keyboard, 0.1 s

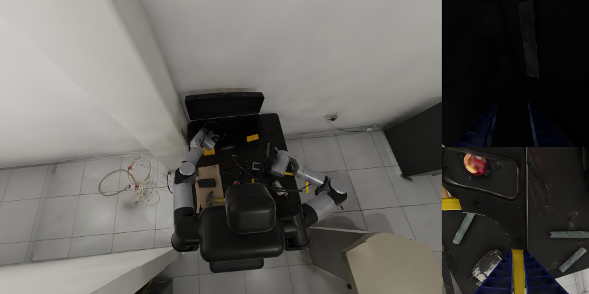R 257 1167 278, -16 98 9, 13 -7 99, 16. L -165 1243 575, -12 84 53, -17 51 -84, 43. Camera 1369, -2 94 35, 100 2 0

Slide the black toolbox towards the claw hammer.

R> x16 L> d6 r12 s2 k1 l1
